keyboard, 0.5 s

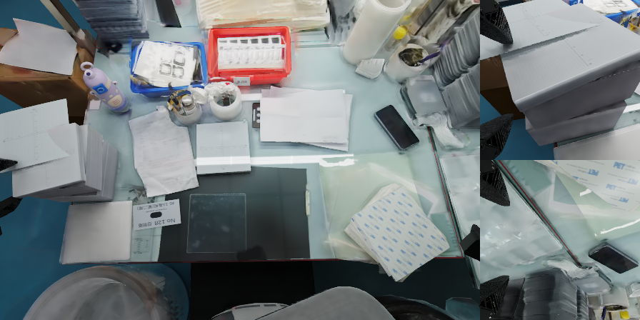R 637 702 73, 31 68 67, 26 -73 63, 92. L -605 678 164, 15 76 63, -18 65 -74, 92. Camera 849, -2 96 29, 100 2 0

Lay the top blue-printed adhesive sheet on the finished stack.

R> a85 f28 s59 k4 q30 l5
